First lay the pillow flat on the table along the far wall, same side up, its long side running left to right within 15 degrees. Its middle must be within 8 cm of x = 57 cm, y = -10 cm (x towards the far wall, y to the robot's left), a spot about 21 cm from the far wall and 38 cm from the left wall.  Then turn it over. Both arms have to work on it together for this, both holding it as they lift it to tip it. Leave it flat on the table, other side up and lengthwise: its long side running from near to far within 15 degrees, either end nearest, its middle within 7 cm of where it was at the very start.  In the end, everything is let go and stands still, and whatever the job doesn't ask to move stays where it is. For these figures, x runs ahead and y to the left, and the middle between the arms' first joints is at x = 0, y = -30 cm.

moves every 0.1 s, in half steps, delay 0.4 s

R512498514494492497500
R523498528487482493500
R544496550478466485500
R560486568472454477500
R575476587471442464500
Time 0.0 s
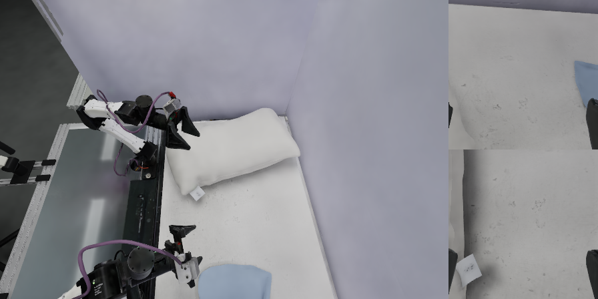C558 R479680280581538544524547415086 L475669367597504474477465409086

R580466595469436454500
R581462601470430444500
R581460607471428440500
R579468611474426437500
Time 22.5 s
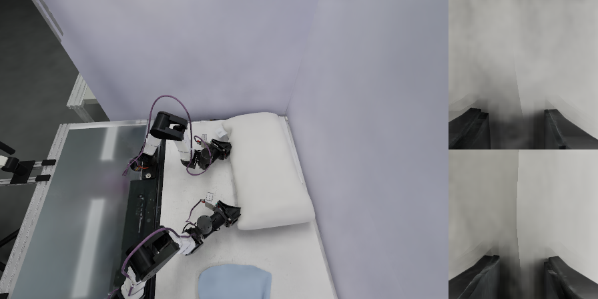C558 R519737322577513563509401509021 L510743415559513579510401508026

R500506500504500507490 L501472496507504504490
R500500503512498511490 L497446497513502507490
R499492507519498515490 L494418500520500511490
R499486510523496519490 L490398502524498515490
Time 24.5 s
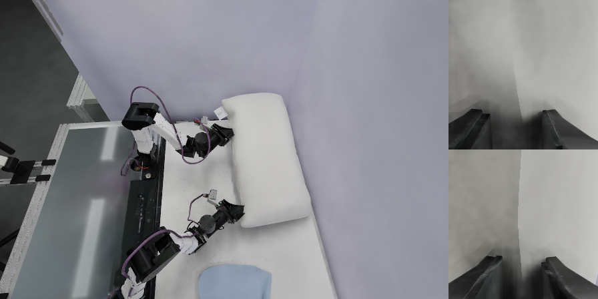C558 R521734325574507567526405481019 L511710414560501580529406480025

R489474509 L483464509503492497490
R489474509 L483470509501492496490
R489476506 L485472507501492496490
R489476506 L485474507501492496490
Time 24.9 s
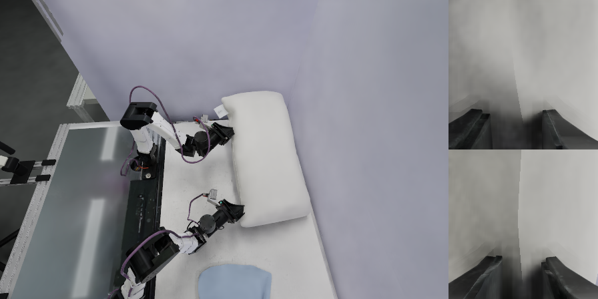C558 R521734325573507568528406479019 L512708414560500580530407477025

R490478505 L485474507500492494490
R493480504 L486476506500492494490
R494484503 L490482505498494493490
R497488503 L494486503497496494490
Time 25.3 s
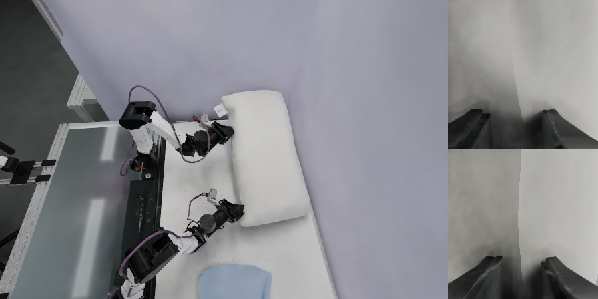C558 R521733325573508568530407479019 L511707414560500580531408477025

R499490501 L499490501496498493490
R499490501 L499490501496498493490
R500490500 L500492500496498493490
R500490500 L501492501496498493490
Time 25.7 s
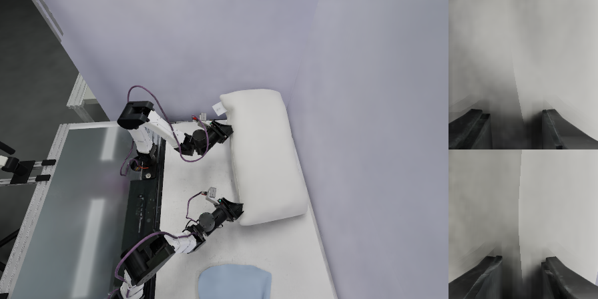C558 R520732326572509568532407479019 L510705415558499582533409476025

R500490500 L501492501496500493490
R500492500 L501492501497500494490
R500492500 L501492501497500494490
R500492500 L503492500498500493490
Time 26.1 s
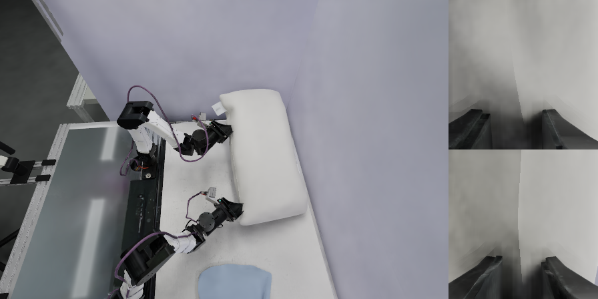C558 R520732326572509569531407479019 L509705415557499582533409476025

R500492500 L503492500498500493490
R500492500 L503492500498500493490
R500494500 L503494500497502494490
R500494500 L501494499497502494490
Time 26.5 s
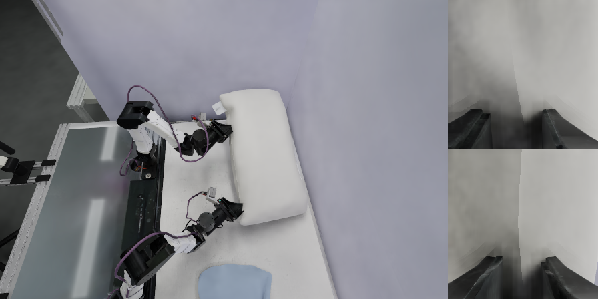C558 R520732326572509568531407479019 L509705415557499582533408477025

R500494500 L501494499497502494490
R500494500 L501494499
R501496499 L501494499
R501496499 L501494499
R501496499 L500494500
L500494500
L500496500
L501496499
L501496499
L501496499
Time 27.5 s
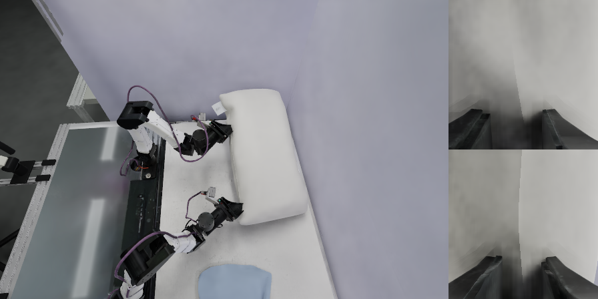C558 R520731326573508568530407479019 L509705415557499582532408477025

R499492504509500505490 L499468499509500503490
R496486510516498509490 L497440497514498508490
R492478517522496515490 L496412496522498512490
R489474520526496519490 L493396496526496516490
R488472524526496522490 L490392496527494520490
R492480520519496521490 L491418497522494518490
R492482523518496522490 L491422497523492519490
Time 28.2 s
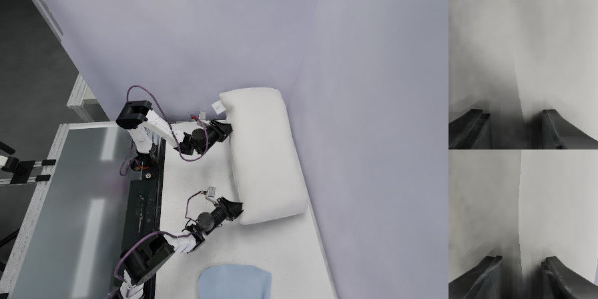C558 R519730327572505569531408475019 L509699415557497582533409474025

R489486526518496525490 L491424497523492522490
R485486530522494529490 L491414497528490526490
R488488527518496525490 L490430499523490522490
R484486532519494526490 L489426497525490523490
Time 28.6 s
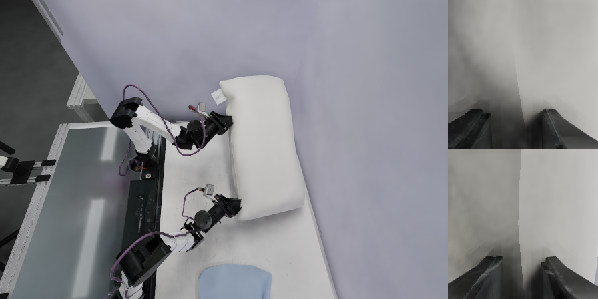C558 R517725330571500571535413465019 L509684414557491582537414465025

R480486533519494529490 L489424497525490526490
R476482537522494532490 L491412495528488529490
R482484530518494528490 L491430497523490525490
R480484533518494528490 L491430495525490526490
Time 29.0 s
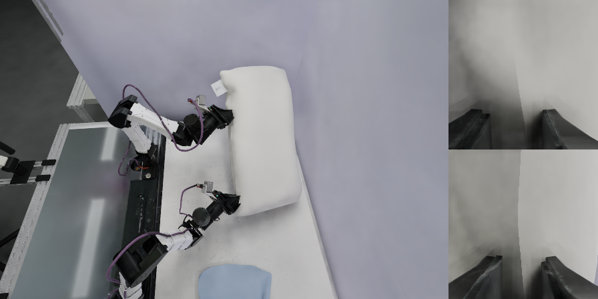C558 R515722333569498572542420457019 L509672412556487582544421457025

R477490536518494533490 L495432490528490529490
R473490538521494536490 L498424487531490535490
R469488542525494540490 L505418480535492536490
R466492542525494543490 L512422476536492540490
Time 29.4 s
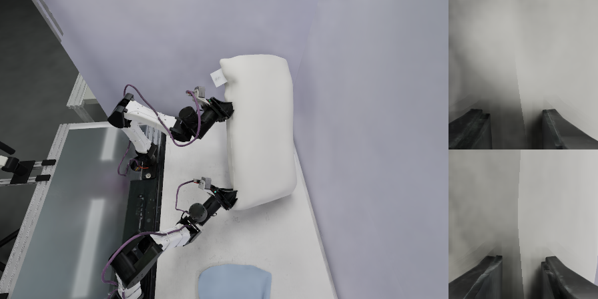C558 R512717338567494574549429450019 L508659411554483582551429451025

R471506536520496543490 L518444475532492539490
R463510542523496549490 L522448471537492543490
R457510548524494553490 L523446467541492547490
R449510554528492557490 L529446461544492553490
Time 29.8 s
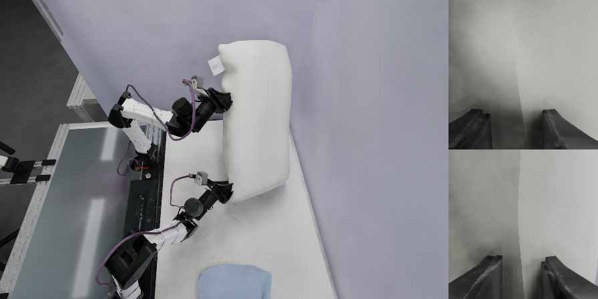C558 R506710344564489576558442443019 L506643409553478582560442445025

R444508557529492560490 L531448458547492555490
R441516557530490561490 L534466455548492557490
R438522557529490563490 L538480454548490560490
R436530556527490564490 L545500452548490560490
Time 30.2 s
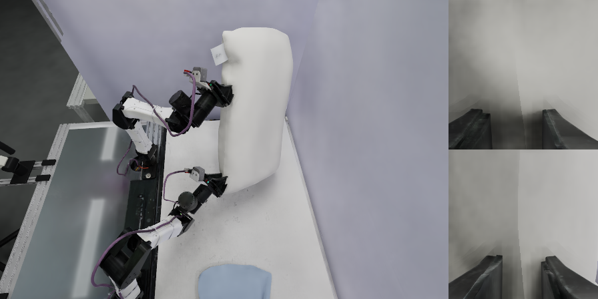C558 R499707351562487577568461439019 L508631406553474581570460441025

R438534554527490564490 L549512448548490562490
R439538550527488564490 L552528450548492562490
R440538548527488564490 L555538448548492562490
R443542545526488566490 L558554447547492564490
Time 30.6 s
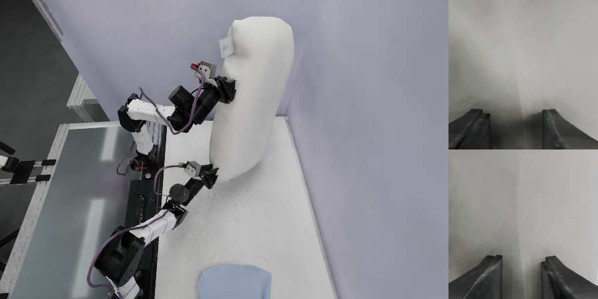C558 R489704359560485578577486438019 L511623401554471579579485441025

R445544544526488566490 L564566447548492565490
R446548540526486566490 L568584446547492567490
R449552537526486566490 L571596446546492568490
R454554531524488564490 L571608446544492570490
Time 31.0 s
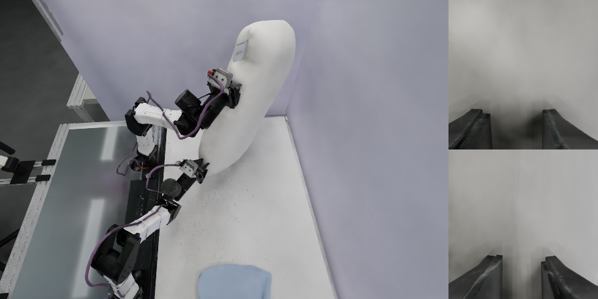C558 R478705366558486580581513444019 L515625397555471578583511445025

R458556527524488562490 L571620446543492568490
R469554518518492553490 L560608452537494560490
R474558516517492552490 L557616455536496558490
R474560516516492551490 L555624456533496559490
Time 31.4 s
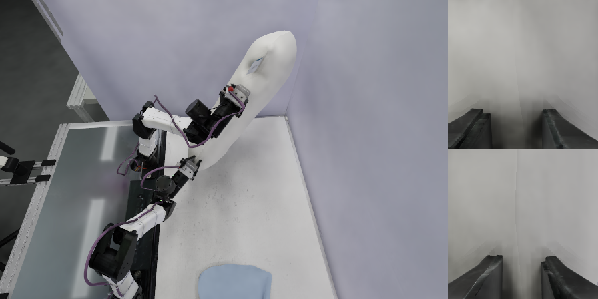C558 R469707370555488582579540453019 L522633394557472577581536454025

R475560515516492551490 L554626457533496559490
R478562512516492551490 L555638456534496560490
R478564512516492551490 L553644459534496560490
R478564512516494551490 L548648460534496560490
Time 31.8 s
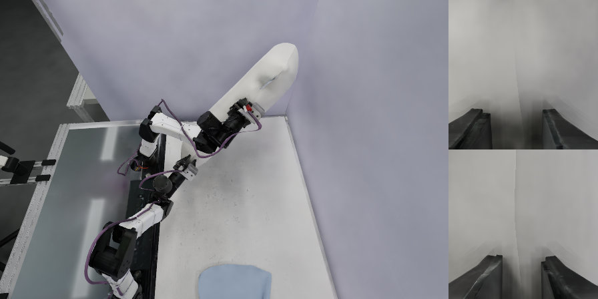C558 R464709372553490584572557461019 L527643392558474577575553461025

R486556509511496541490 L540622464530498553490
R489556509511496541490 L537624466528498552490
R490556507511496538490 L535626469527498550490
R487562507512496542490 L536640468528498554490
